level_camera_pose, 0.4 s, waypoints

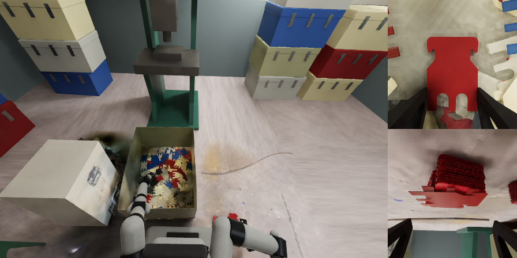R 340 1274 299, -7 74 67, -100 -1 -9, 88. L -291 1275 602, 25 92 31, 61 10 -78, 53. Camera 1349, 2 72 69, 100 -3 0
R585818325493574567400499491088 L427819400525592531561510422053

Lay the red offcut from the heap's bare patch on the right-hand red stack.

R585818325493574567400499491090 L431817402528591531561508421042
